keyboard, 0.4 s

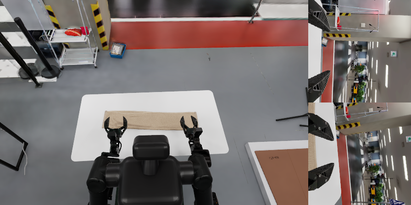R 270 1201 660, -11 9 99, 99 12 10, 60. L -243 1147 639, -6 -7 100, 100 -4 5, 95. Camera 1374, 2 84 54, 100 -2 0

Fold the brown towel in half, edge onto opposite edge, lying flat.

R> d68 f62 w26 k16 e3 l3 x15
